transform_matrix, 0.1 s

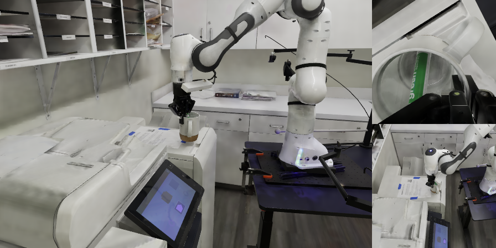R 508 72 104, -1 0 -100, 68 74 0, 8. Camera 390 1055 454, 10 -93 -35, -99 -10 -1
matrix: -0.736 0.677 -0.008 0.508 0.677 0.736 0.005 0.072 0.009 -0.002 -1.000 0.104; gripper: 0.008

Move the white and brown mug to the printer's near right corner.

matrix: -0.870 0.494 -0.007 0.495 0.494 0.870 0.003 0.057 0.007 -0.001 -1.000 0.104; gripper: 0.000
